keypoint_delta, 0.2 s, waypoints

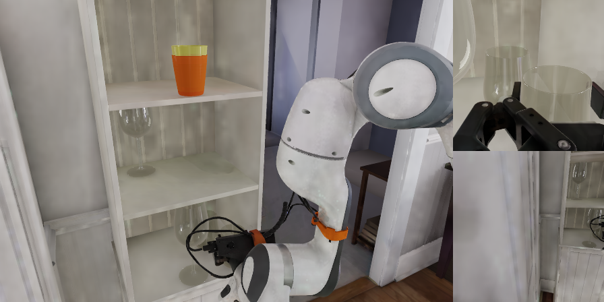R 18 535 747, -24 7 97, 97 -3 24, 73. Camera 631, 0 35 94, 100 0 0

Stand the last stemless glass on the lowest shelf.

R490505510537495509459499490
